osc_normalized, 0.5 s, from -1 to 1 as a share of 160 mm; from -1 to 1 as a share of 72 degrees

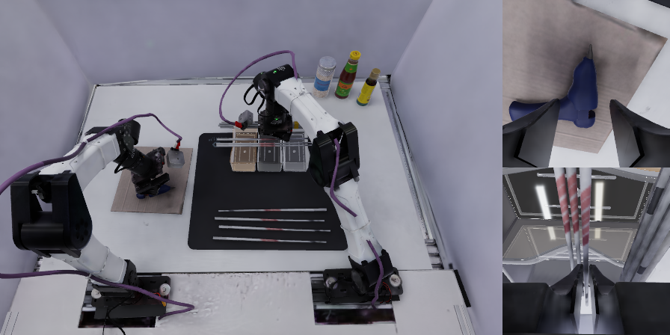R 432 -135 76, -1 0 -100, 100 -5 -1, 6. L 297 269 57, 5 -34 -94, -97 -25 4, 53. Camera -98 -26 857, 48 0 -88, -4 -100 -2

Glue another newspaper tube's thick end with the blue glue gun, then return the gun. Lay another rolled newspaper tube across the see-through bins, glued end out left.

[0.011, -0.002, 0.008, -0.001, -0.005, 0.002, 0.92, 0.002, 0.000, 0.002, 0.000, 0.000, 0.000, -0.22]
